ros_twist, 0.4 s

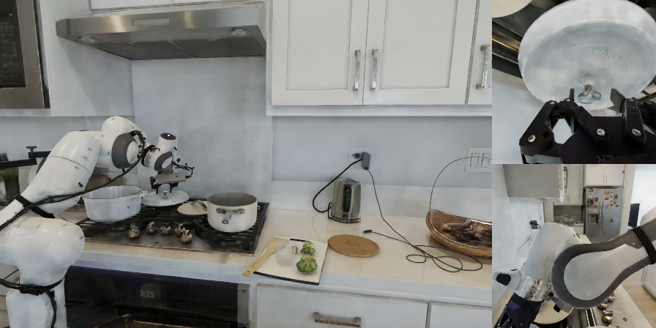R 529 665 97, 6 50 -86, -99 15 2, 62. Camera 53 -810 489, 55 82 -16, 83 -55 0

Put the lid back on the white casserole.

twist: {linear: {x: 0.000, y: 0.000, z: 0.002}, angular: {x: 0.00, y: -0.01, z: 0.00}}
gripper: {position: 0.062}
